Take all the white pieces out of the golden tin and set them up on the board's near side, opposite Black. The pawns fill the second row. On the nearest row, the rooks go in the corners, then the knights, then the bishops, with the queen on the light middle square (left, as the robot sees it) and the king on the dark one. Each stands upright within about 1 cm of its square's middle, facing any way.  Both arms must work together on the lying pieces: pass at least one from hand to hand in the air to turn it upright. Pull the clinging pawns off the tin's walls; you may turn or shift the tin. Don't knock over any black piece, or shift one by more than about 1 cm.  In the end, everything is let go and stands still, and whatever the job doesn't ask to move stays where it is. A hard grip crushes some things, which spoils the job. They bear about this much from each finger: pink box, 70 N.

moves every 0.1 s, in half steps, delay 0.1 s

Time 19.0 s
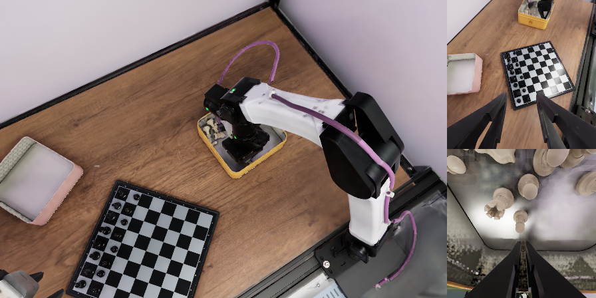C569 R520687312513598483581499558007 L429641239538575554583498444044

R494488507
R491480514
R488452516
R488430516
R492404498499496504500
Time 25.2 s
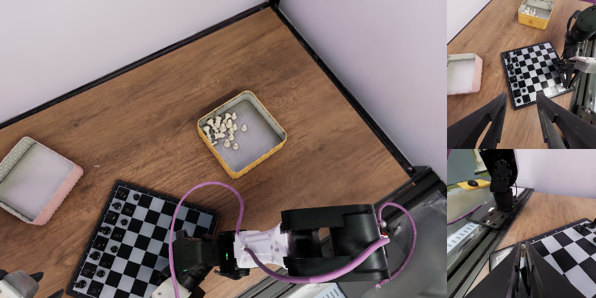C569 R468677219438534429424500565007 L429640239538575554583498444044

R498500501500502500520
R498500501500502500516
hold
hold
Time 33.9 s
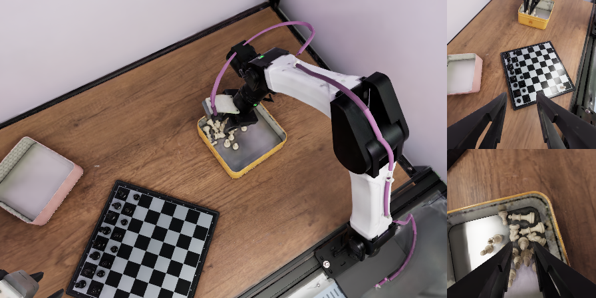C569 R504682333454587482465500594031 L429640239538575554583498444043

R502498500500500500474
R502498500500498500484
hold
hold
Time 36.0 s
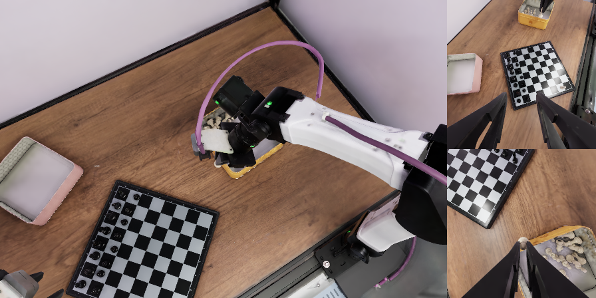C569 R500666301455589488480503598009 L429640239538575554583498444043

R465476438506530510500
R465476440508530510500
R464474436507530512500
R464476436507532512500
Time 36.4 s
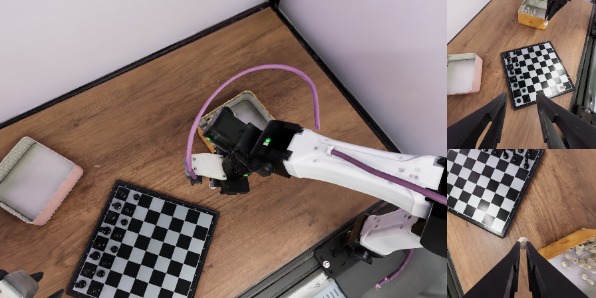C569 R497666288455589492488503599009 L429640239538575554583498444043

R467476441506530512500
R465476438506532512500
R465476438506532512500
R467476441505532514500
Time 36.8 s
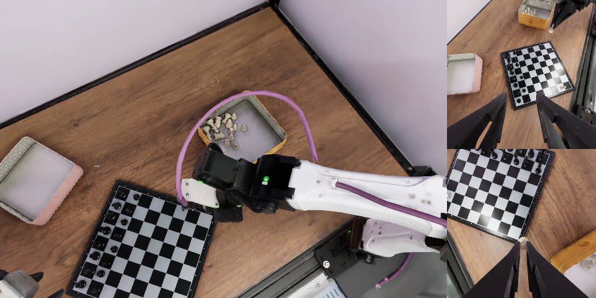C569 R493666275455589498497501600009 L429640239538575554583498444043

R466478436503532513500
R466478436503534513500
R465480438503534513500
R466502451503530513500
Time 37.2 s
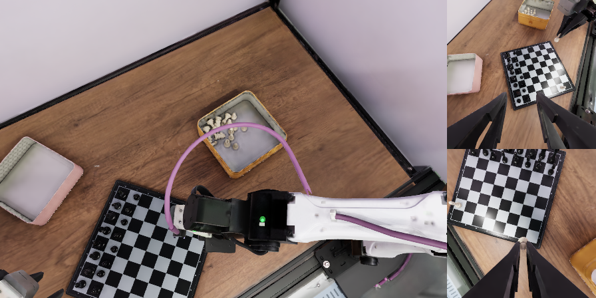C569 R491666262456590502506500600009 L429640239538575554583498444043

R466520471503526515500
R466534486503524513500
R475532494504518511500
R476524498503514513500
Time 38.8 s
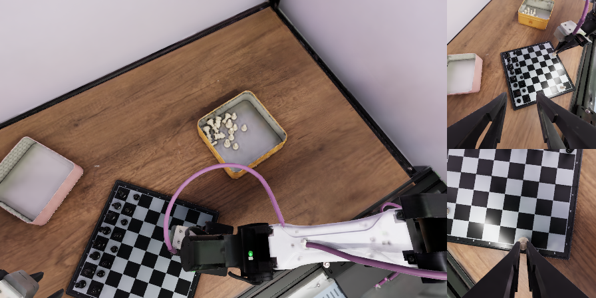C569 R488680255455589508517500599009 L429640239538575554583498444043

R483492502502504509500
R483492504502504509500
R485494503502504509500
R489496502503502507500
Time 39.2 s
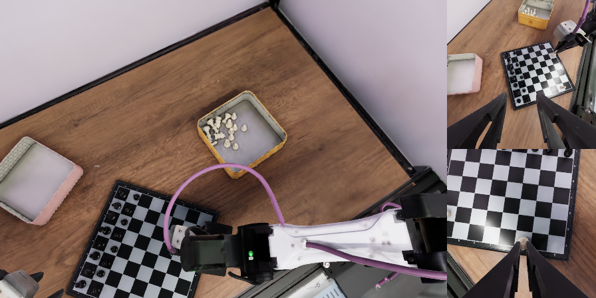C569 R487679256453588509518500598009 L429640239538575554583498444043

R494498501
hold
hold
hold
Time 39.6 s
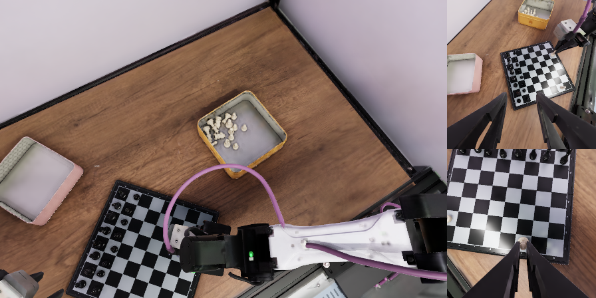C569 R486679256451586510519499598009 L429640239538575554583498444043

hold
hold
R502502500500500498520
R502500500500500498520
R502500499500500498515
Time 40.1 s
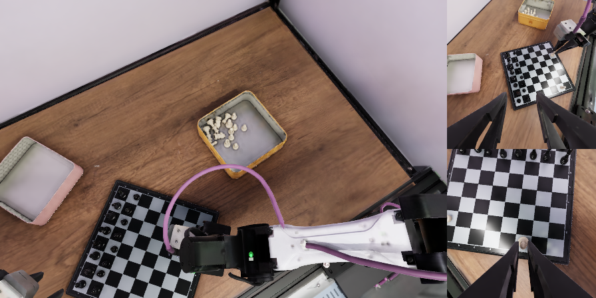C569 R486679256451586510519499598020 L429640239538575554583498444043

hold
hold
hold
R506480501
R508460500
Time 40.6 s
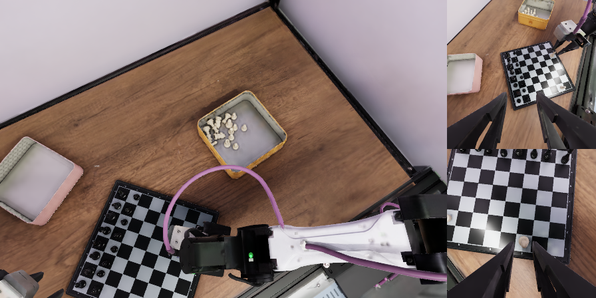C569 R486679256451587510519499598028 L429640239538575554583498444043

R512436519499504498500
R510410537496510501500
R511416566496516501500
R519442587494520499500
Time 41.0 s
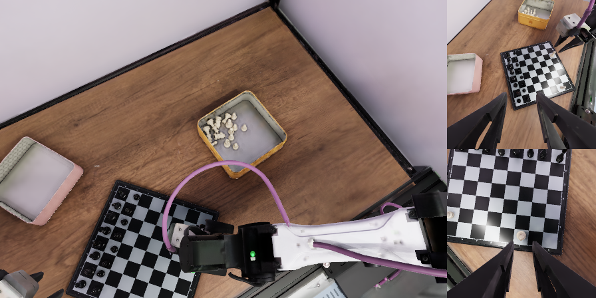C569 R488674258454588512521498598028 L429640239538575554583498444043

R529472589494518492500
R531486585492516490500
R526482582492512492500
R518478580491512494500
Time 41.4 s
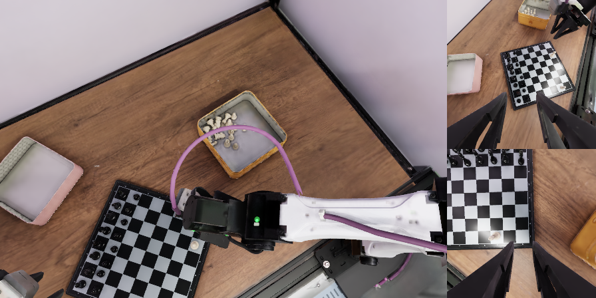C569 R492671273460590516535499594028 L429640239538575554583498444043

R518480582491512494500
R518488580492512492500
R521494579492510490500
R523498579490510489500
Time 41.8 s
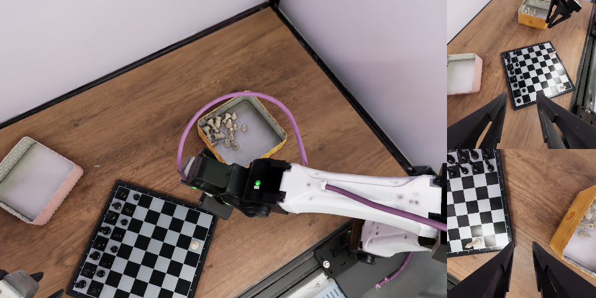C569 R495669287465592518545500589028 L429640239538575554583498444043

R522494581490512489500
R521492579492512492500
R520494581492512492500
R523494579492512492500
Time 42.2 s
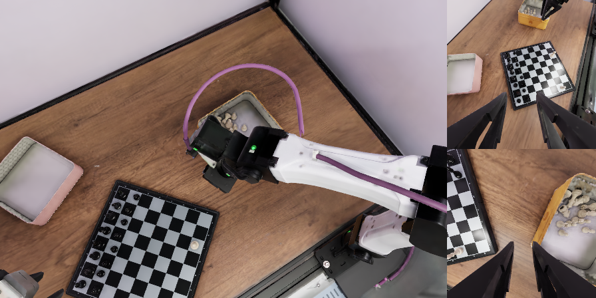C569 R499669301472594518555500584028 L429640239538575554583498444043

R523494579490512491500
R524494582490512491500
R524494582490512491500
R525496578490512491500
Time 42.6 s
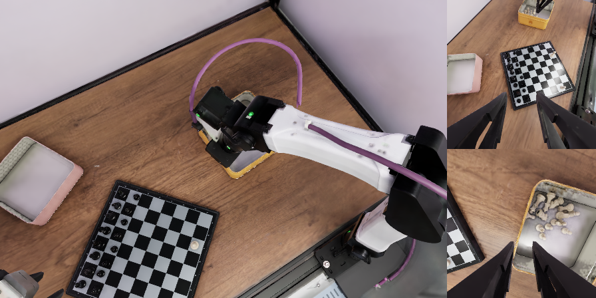C569 R502669314479596518563500577028 L429640239538575554583498444043

R527498576490512489500
R527498570490512491500
R523498561492510492500
R523498551492508492500
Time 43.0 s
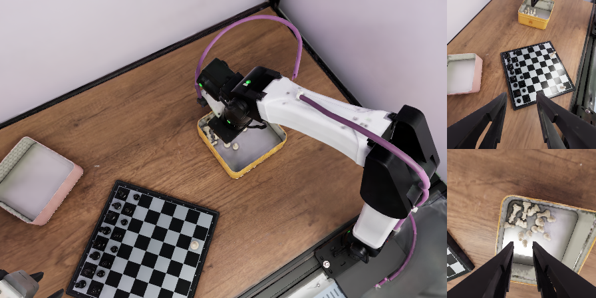C569 R505670328485597517571499571028 L429640239538575554583498444043

R517496531493504494500
R515502522495502495500
R514506518
R512510519497500497500
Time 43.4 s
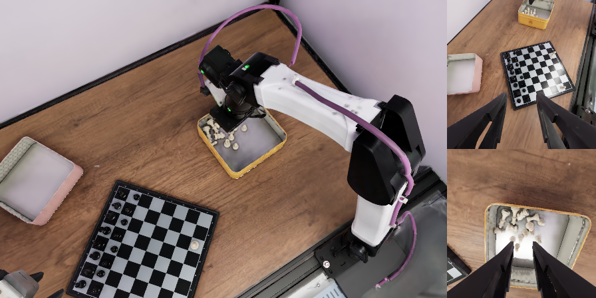C569 R507671333488598515574499568028 L429640239538575554583498444043

R511510523
R509508523498502500500
R507504522
R505502524500500500500
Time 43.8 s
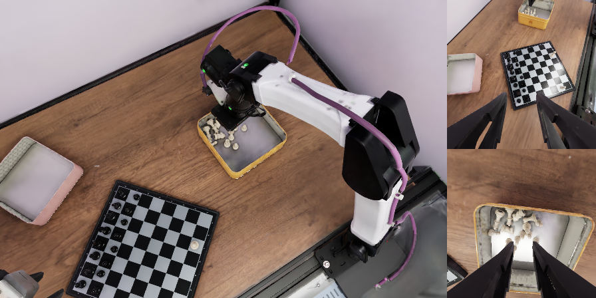C569 R508674334490599513575499566028 L429640239538575554583498444043

R505502524
R504498519
R505496515
R503492513
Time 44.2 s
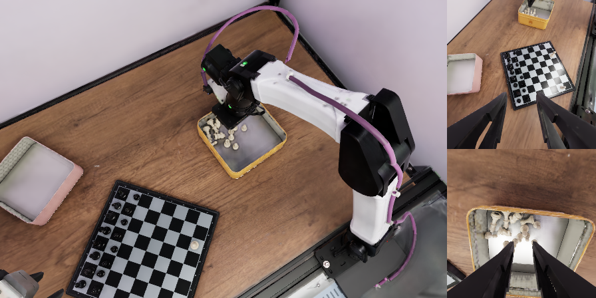C569 R508675336491599513575498566028 L429640239538575554583498444043

R501492513
R501492513
R501492513
R502494511
R503498505
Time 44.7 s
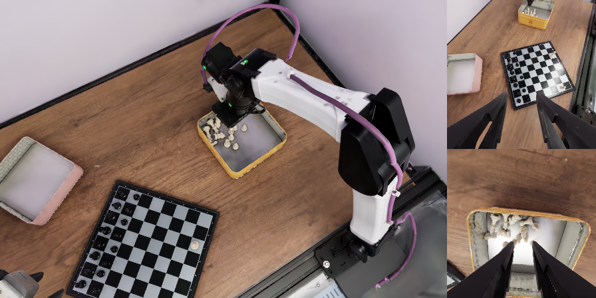C569 R508674337490599514575498566028 L429640239538575554583498444043

hold
hold
hold
hold
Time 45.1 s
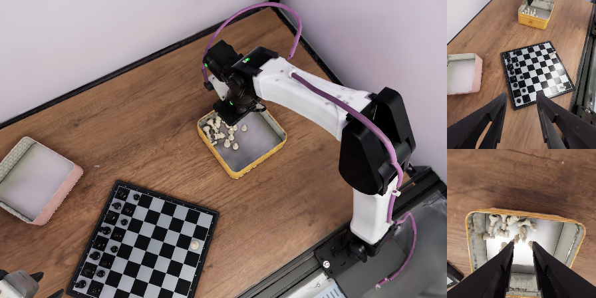C569 R509674338490598514575498567028 L429640239538575554583498444043

R497514495498502500493
R493524494498502500493
R493528494498502500495
R493530496
R495530497
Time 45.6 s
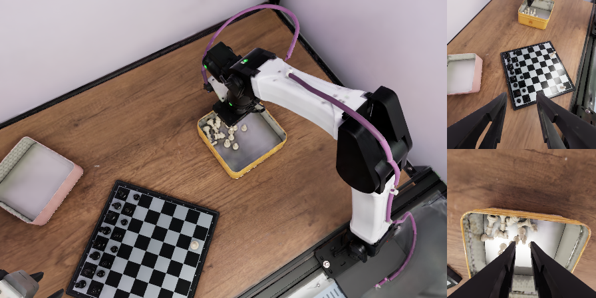C569 R509676338491599513575498567021 L429640239538575554583498444043

R497524495
R497528495
R497528495
R497526493
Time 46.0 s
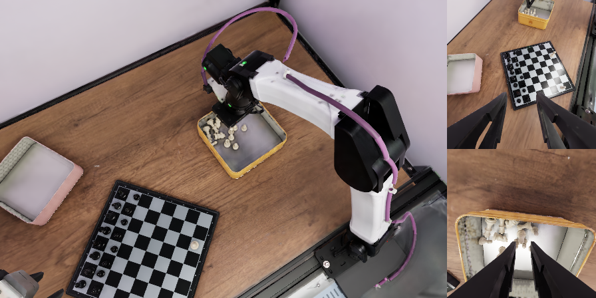C569 R508678338490599514575498567021 L429640239538575554583498444043

R501530494
R501528496
R501526496
R501522496
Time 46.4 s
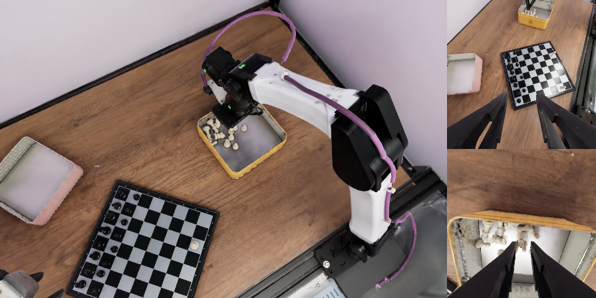C569 R508680339490599514575498567021 L429640239538575554583498444043

R501518494
R501514494
R500514492
R502514490
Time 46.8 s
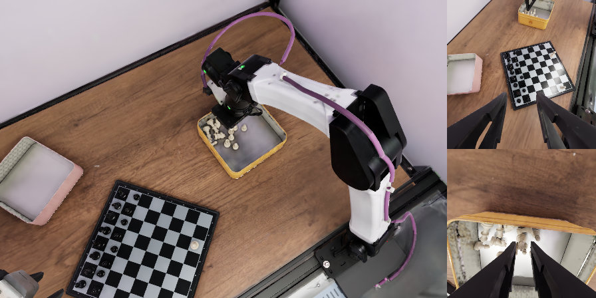C569 R508681339490599514575498567021 L429640239538575554583498444043

R502514490
R502512492
R499504498
hold
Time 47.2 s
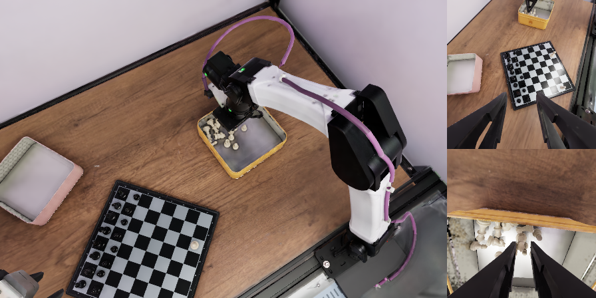C569 R509683338491599513575498567021 L429640239538575554583498444043

hold
hold
hold
hold
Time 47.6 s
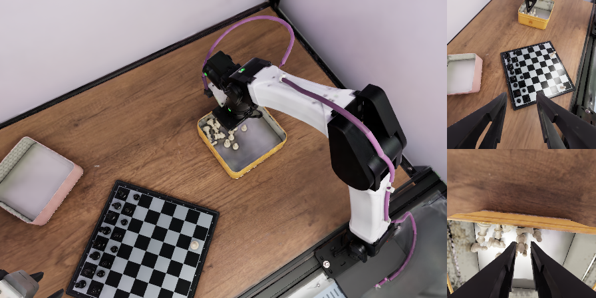C569 R508683338490599514575498566021 L429640239538575554583498444043

R500500498500500500484
R500500498500500500484
R500500498500500500492
hold
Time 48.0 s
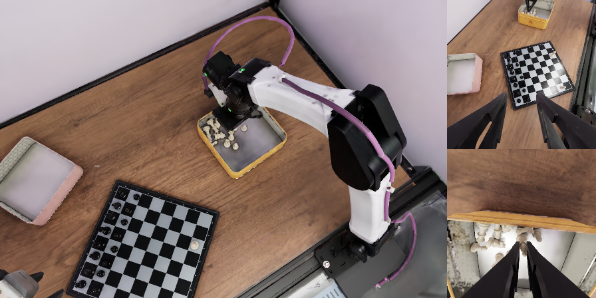C569 R509683338491599514576498566010 L429640239538575554583498444043

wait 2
R500480498
R501460496
R503426497
R503390497
R491374469501496502490
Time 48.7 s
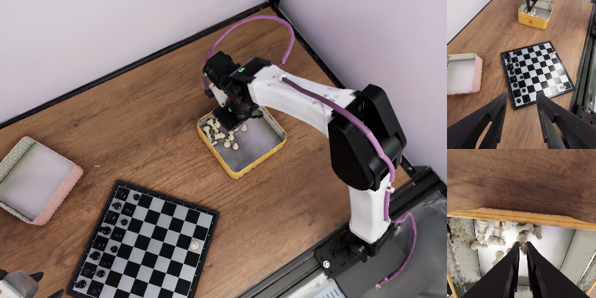C569 R509681337492599512576498566010 L429640239538575554583498444043

R481370440503494505490
R480402409501494502491
R477432398501492502491
R481462405
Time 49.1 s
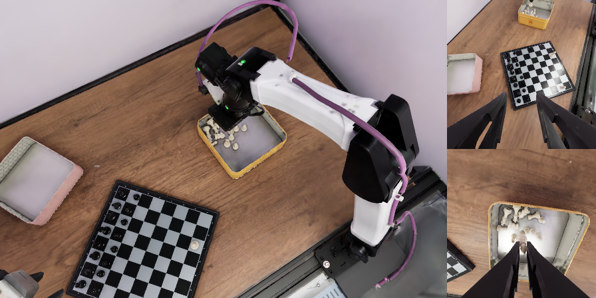C569 R505667330489599513573499568010 L429640239538575554583498444043

R490482409500498498491
R487484415500500498491
R483478422504500501491
R479474423505498503491
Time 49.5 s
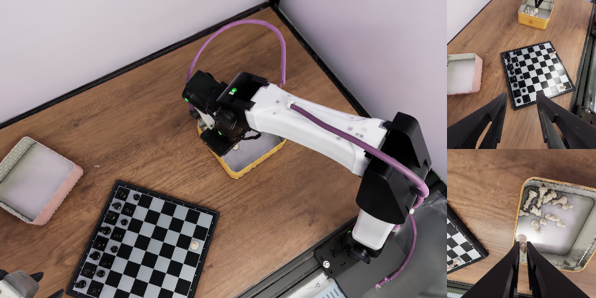C569 R502667314491599510570500571010 L429640239538575554583498444043

R479472421505500503491
R480474428507500506491
R478476425507500506491
R479478423507500504491
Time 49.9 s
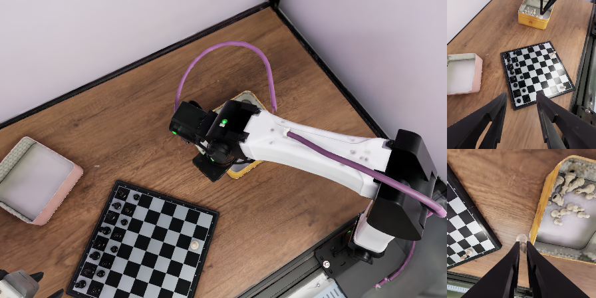C569 R498666300491599509568500574010 L429640239538575554583498444043

R476476429507500506491
R476478427507500506491
R478478425505500505491
R480478429505502505491
